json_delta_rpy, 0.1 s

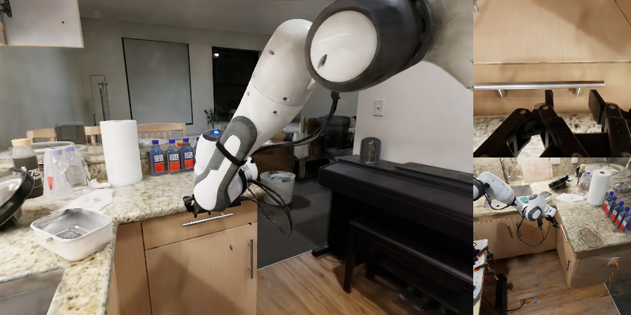R 746 225 -23, 50 -2 -86, 6 100 1, 41. Camera 30 451 344, 87 -44 -22, -46 -89 -2

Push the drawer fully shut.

{"arm": {"position": {"x": -5.3, "y": 0.2, "z": 8.5}, "rotation": {"roll": 0.2, "pitch": 0.8, "yaw": -0.1}, "grip": 0.96}}
